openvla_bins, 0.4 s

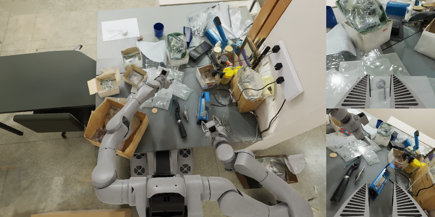R 258 68 1167, -5 -44 89, 87 -47 -18, 58. L 48 -221 1502, 35 -31 89, 87 45 -19, 49. Camera 1357, 1 -38 -92

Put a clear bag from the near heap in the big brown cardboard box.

127 130 129 128 127 127 63 129 129 132 128 128 128 107
